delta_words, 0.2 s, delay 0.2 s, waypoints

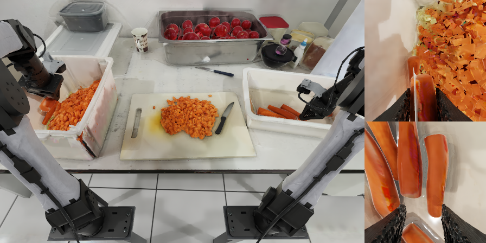R 460 511 428, -24 96 13, 73 9 68, 44. L -440 443 445, -22 96 19, 97 23 -4, 29. Camera 562, 1 79 61, 100 -1 0

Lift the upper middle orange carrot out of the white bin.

R right 9 down 11 away 9 tipaway 3 cw 1 tipright 2 L left 3 down 10 away 7 tipaway 2 tipleft 1 close 29
